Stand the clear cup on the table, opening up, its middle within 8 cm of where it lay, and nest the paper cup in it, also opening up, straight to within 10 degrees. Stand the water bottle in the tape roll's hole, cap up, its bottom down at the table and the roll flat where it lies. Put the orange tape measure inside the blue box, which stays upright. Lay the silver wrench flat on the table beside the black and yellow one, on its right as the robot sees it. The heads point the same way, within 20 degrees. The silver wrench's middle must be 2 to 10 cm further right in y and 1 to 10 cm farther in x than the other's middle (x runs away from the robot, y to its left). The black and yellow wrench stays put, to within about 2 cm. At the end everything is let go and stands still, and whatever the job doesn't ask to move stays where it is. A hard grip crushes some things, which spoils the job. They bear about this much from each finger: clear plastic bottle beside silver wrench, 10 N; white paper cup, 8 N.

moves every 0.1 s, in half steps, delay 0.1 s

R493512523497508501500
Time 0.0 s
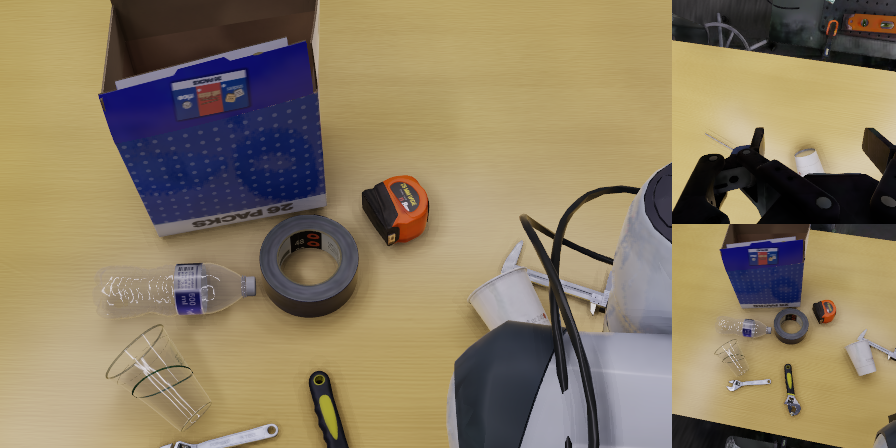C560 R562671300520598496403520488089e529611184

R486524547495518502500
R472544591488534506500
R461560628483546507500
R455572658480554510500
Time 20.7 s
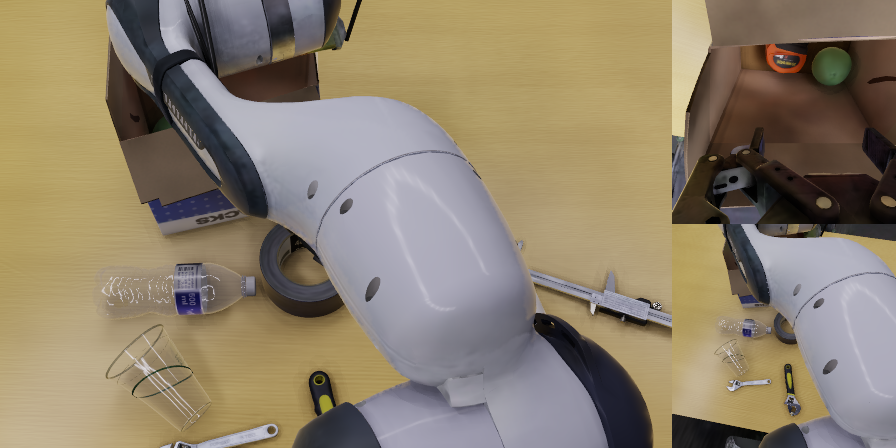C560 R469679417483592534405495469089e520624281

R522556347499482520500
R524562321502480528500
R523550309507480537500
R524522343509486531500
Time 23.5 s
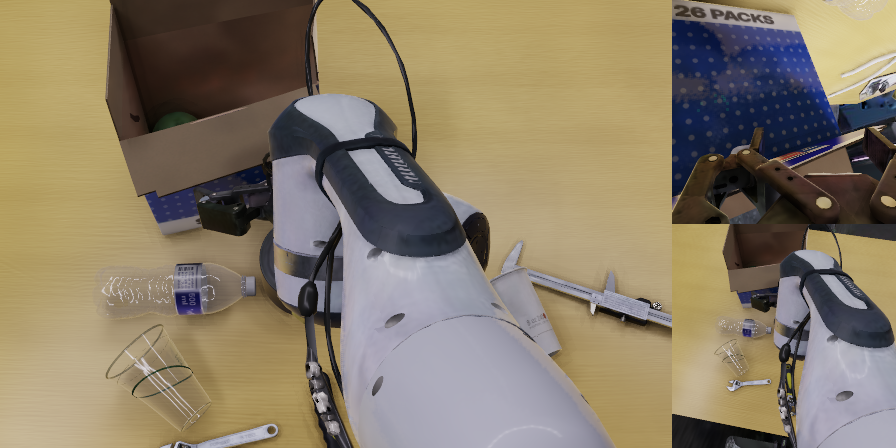C560 R468694381434553554427473437089e526604249

R484394548472504493500
R481418564473504496500
R475448575479502499500
R477468584482502500500
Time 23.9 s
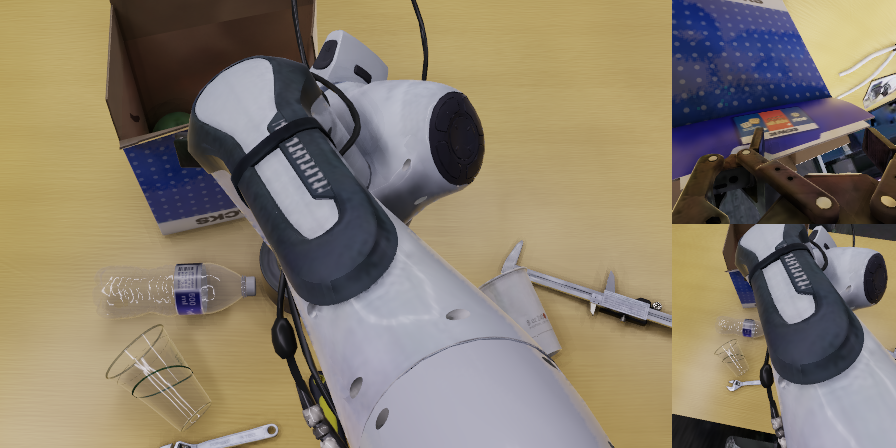C560 R466677385439563547424470442089e526603246

R481484586484500501500
R484490581486500502500
R486492566489498504500
R486492553492498503500
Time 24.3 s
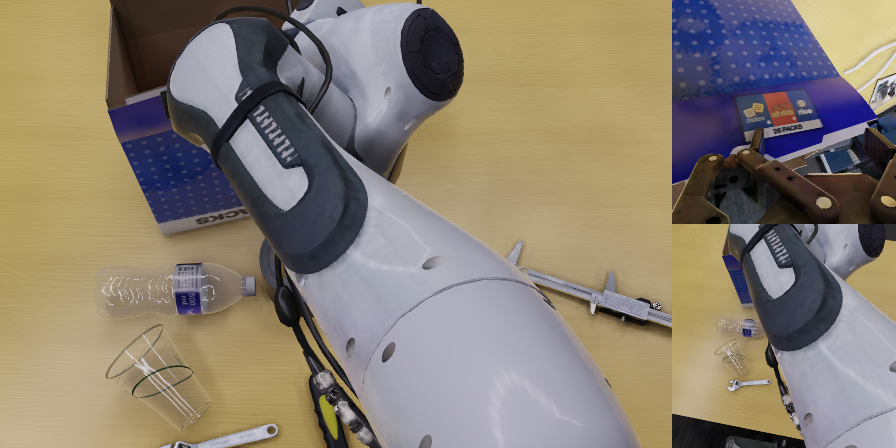C560 R464674394440568544423467446089e526605254

R489492537496498505500
R491492524
R495492515
R495494511
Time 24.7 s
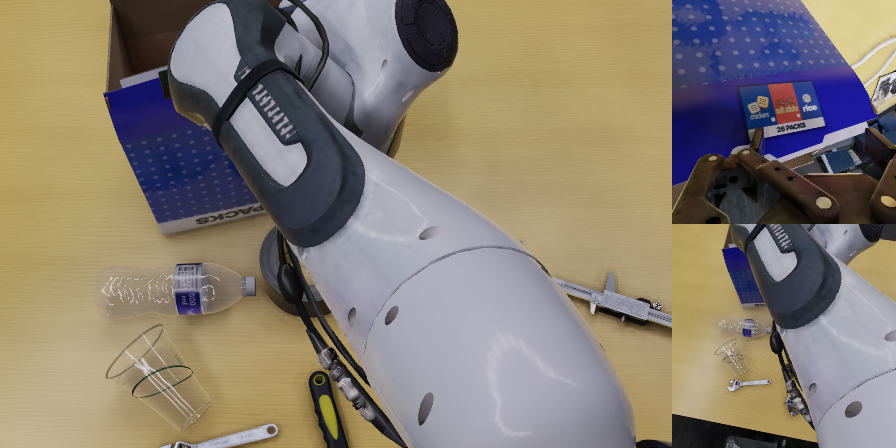C560 R463674398440568543423466446089e526607258

R496494509
R496496509
R497498507
R497500505
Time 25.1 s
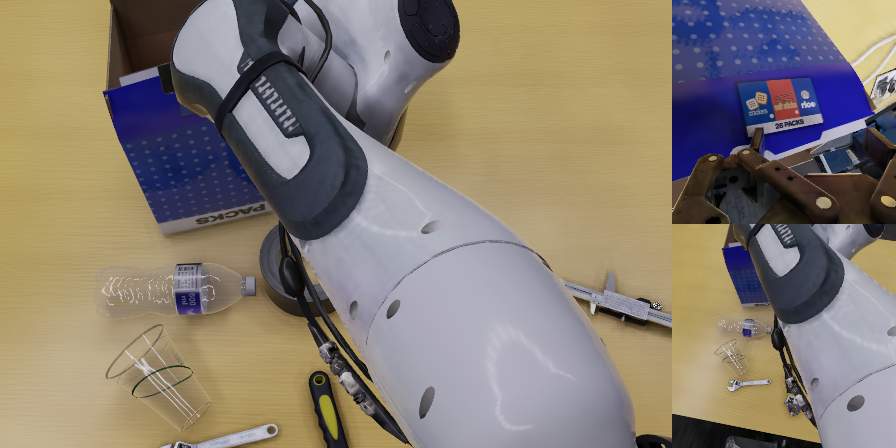C560 R463673399439567542424464446089e526608259

hold
hold
hold
hold
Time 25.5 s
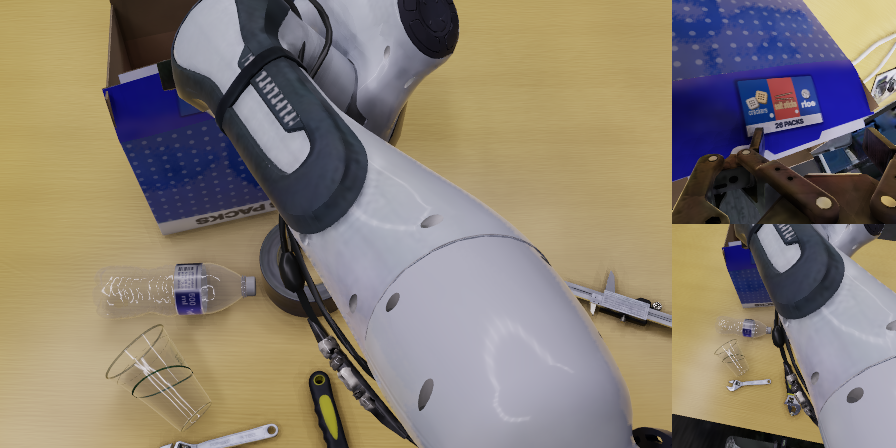C560 R462674400439567541424464446089e526608259

hold
R510498469498500499500
R520496441
R533486389493506497500
R545478342492512494500
R536462333487532489500
R529466361490534489500
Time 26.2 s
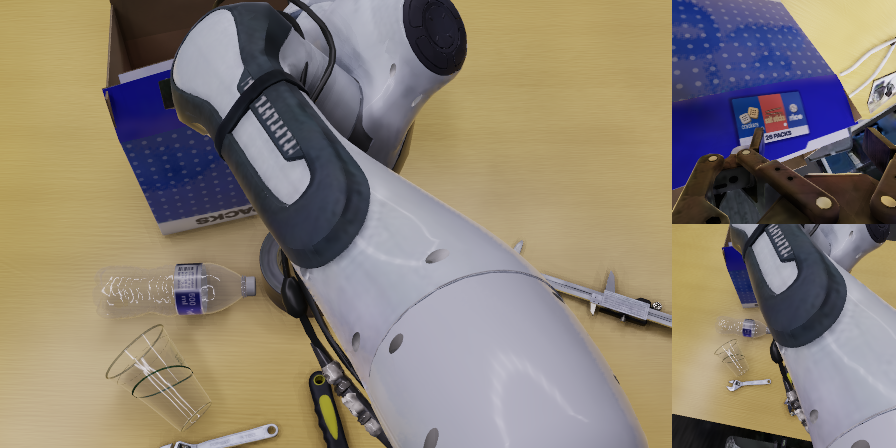C560 R464672390441570540422463450089e527605251

R517466377490546484500
R513480409493542486500
R505492416492550485500
R507500430493548486500
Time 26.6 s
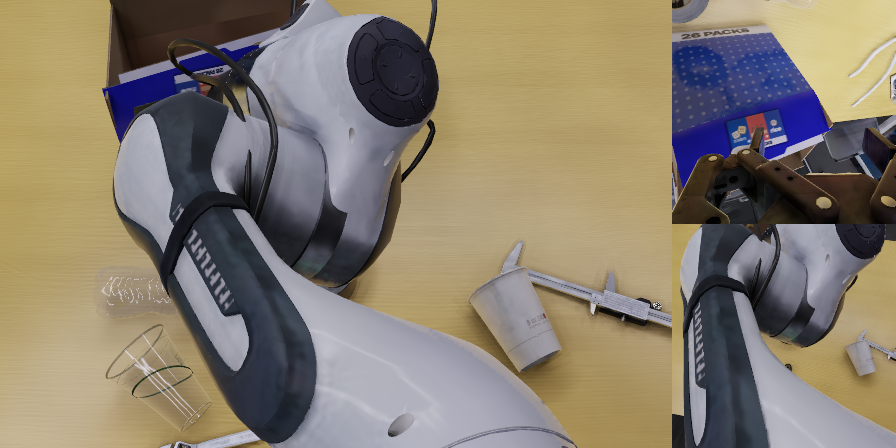C560 R464665374453576545412464468089e526601233

R503502424490556484500
R506502432492552485500
R501504419486562487500
R508506428487552489500
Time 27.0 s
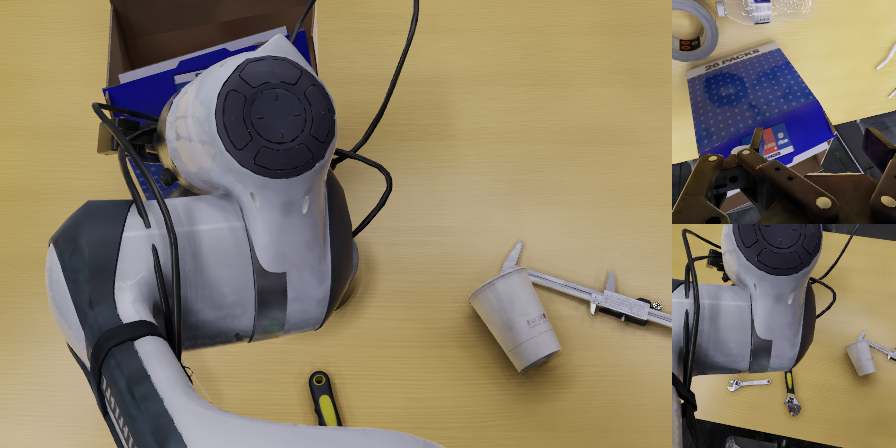C560 R461664365469581549406467494089e522601223

R505508411482568487500
R502522403475584488500
R495534395468602489500
R490550404467610495500
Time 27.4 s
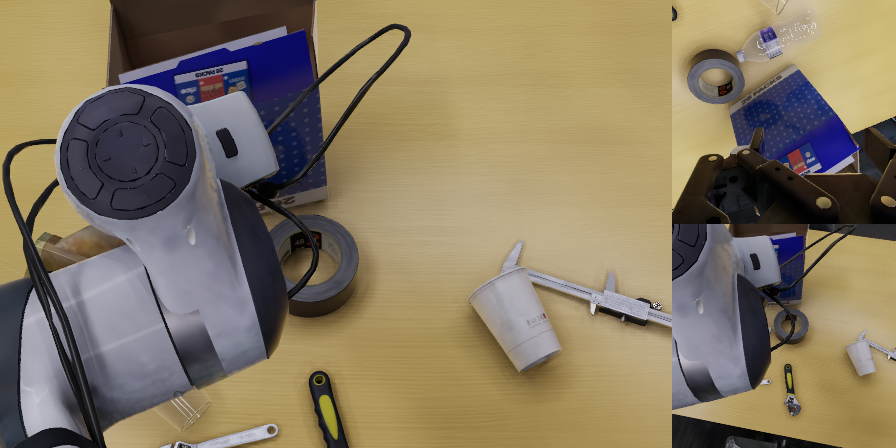C560 R459666352489589545409472532089e516603215

R491564421467614500500
R496586443467614509500
R497600459468616516500
R493618472471616524500
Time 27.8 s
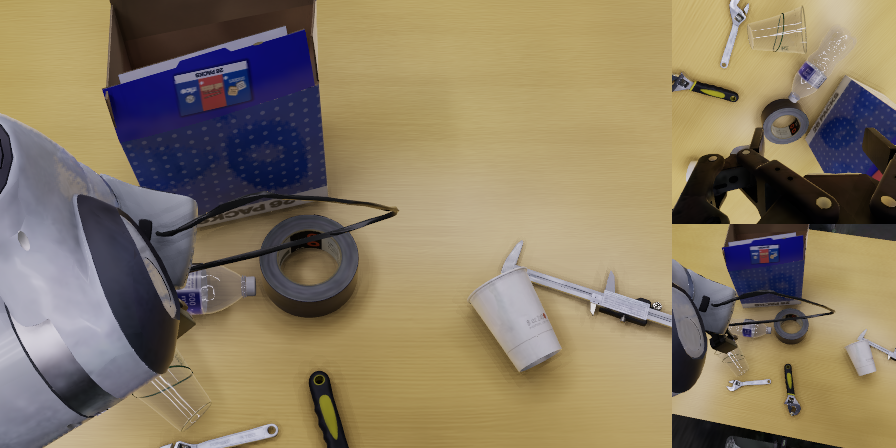C560 R457676338510596528444482581089e508605214

R484630477473618534500
R482640478478618541500
R482650478482620542500
R484656481493620543500
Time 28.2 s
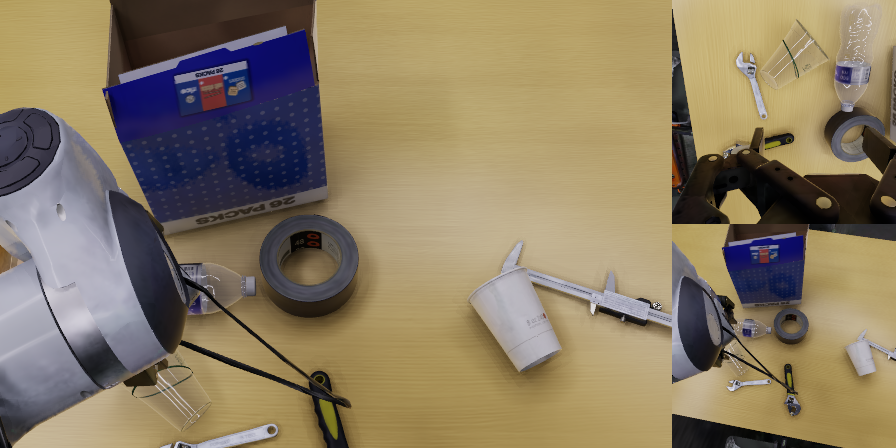C560 R456694334506599510505490599089e505605222

R485658484498620541500
R492646489503596530500
R495632496506572520500
R498606504506544510500
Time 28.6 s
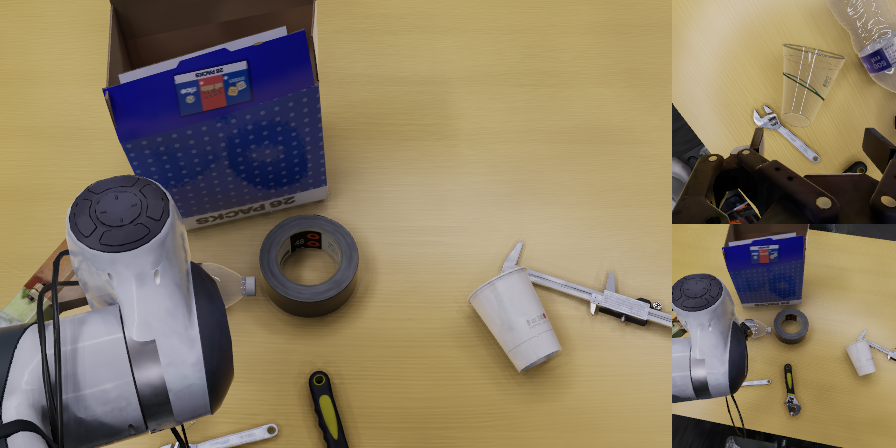C560 R453715331489599507558500582089e504605225

R497584507506524505500e462516519
R497558512505512504500e464516516
R497542512503508504500
R501528512504504502500
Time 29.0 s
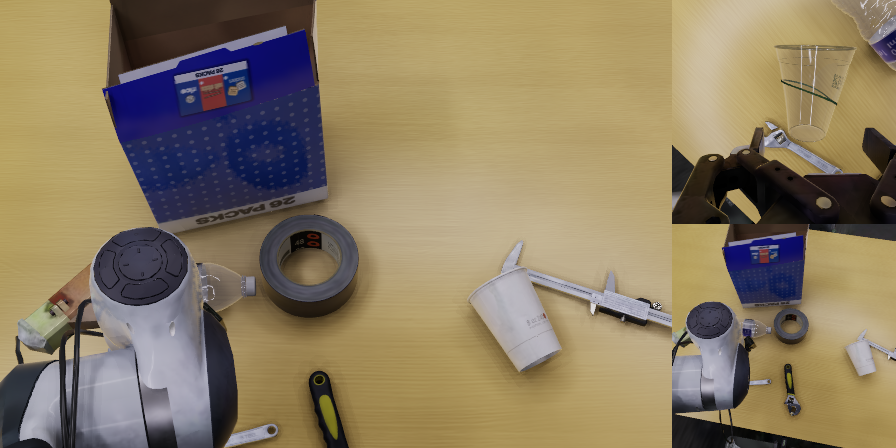C560 R453726331487599509568502573089e501606228

R503520512
R501514512507500499500
R501512512507500499500
R502512510507500499500
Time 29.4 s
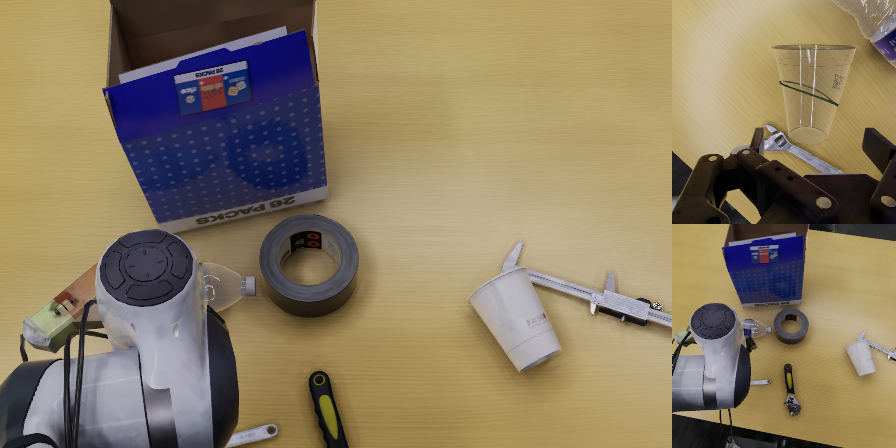C560 R453728331487599509569502572089e500607229

R502512510
R505512507
R508510506
R507508503
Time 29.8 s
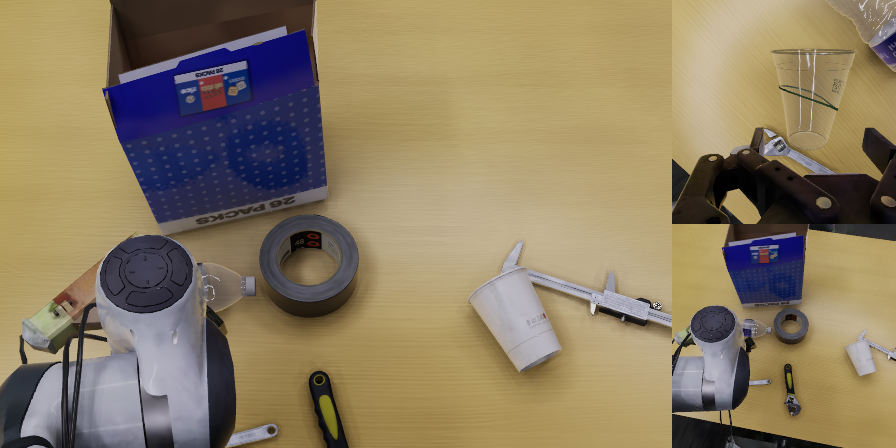C560 R452728332487598511569501572089e499607229

R504504502
hold
hold
R496498498
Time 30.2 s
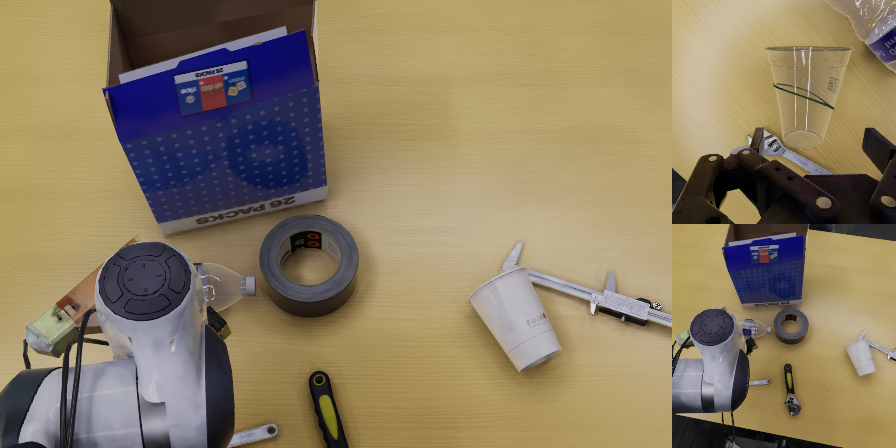C560 R453729332488599512569499572089e497608228

R496498498
R496498498
R496498498
R496498498
R496498498
R496498498
R491522505
R486548511499504502500
R486572515
R489584519
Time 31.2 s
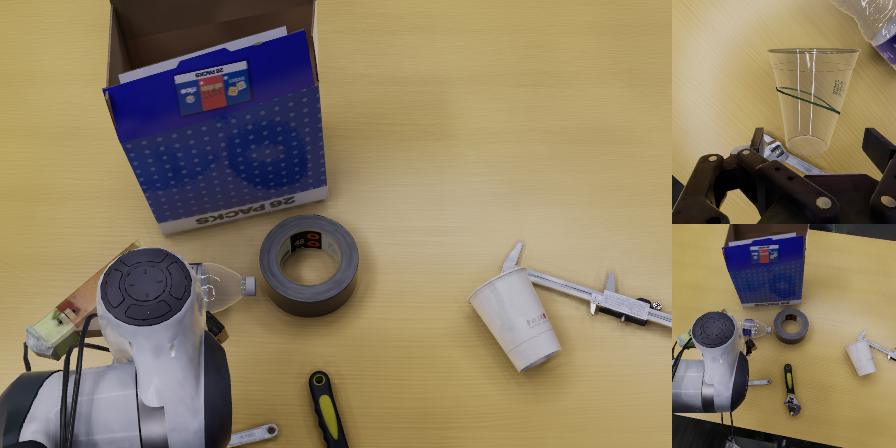C560 R452733332487598512570501571089e495609230

R492576521
R493566523
R492548521503500495500
R491534520
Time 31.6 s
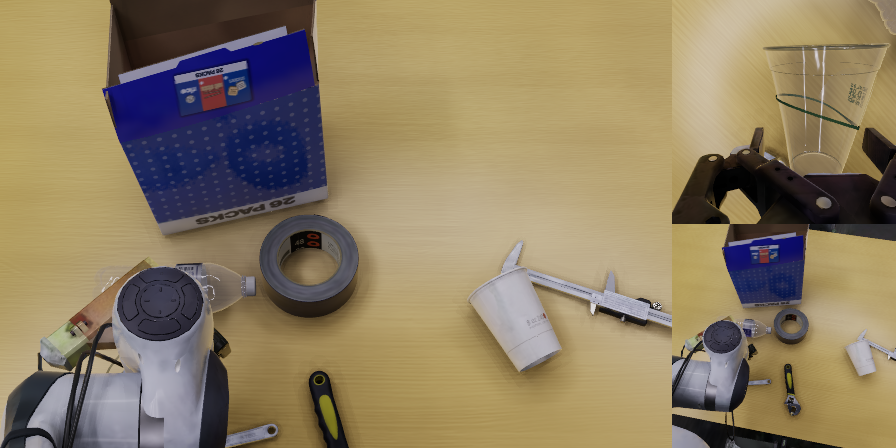C560 R451744333486598511571502571089e490613235

R491518518
R492508516
R492502516e478514496
R493498514e482512496
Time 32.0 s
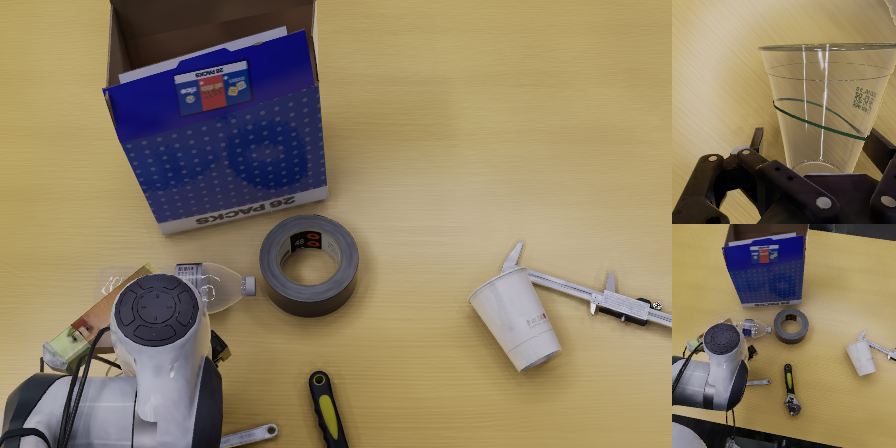C560 R451748334487599511571501570089e486615236

R494498513
R497500512
R499500506
hold
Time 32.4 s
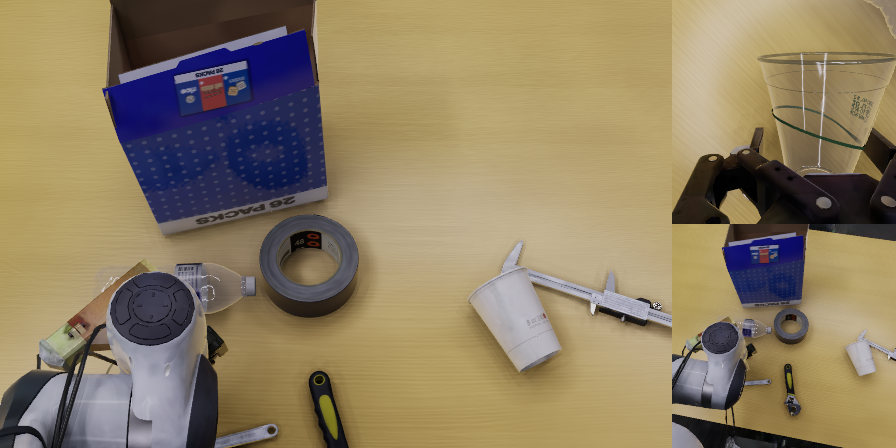C560 R450748335487598513571500571089e485616236

hold
hold
hold
hold
